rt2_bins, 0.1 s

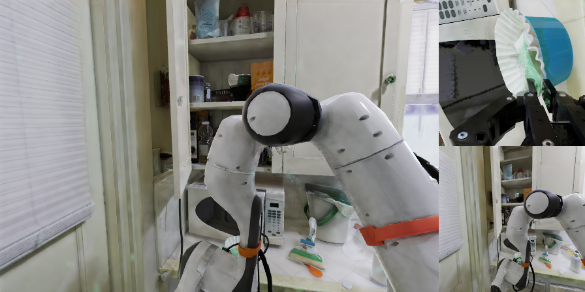R 517 21 66, 59 -77 -25, -1 30 -95, 11. Camera -78 423 561, 85 -52 -11, -52 -85 0

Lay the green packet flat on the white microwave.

0 128 128 128 128 127 128 254
